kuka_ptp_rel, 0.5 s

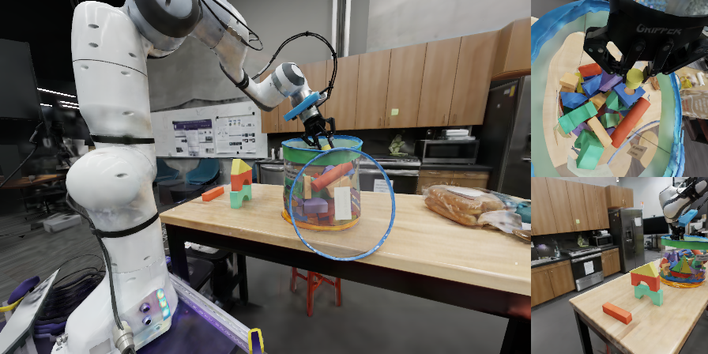R joints -33 3 19 -107 -32 114 -2, 558 -256 257, -3 -48 -88, 1 -88 48, 38. Camera -163 -468 308, 81 55 -21, 55 -83 -4

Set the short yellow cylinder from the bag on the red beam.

PTP_REL {A1 4.34, A2 -3.52, A3 4.53, A4 8.55, A5 5.02, A6 -14.04, A7 -0.19}
GRIP(0.3)
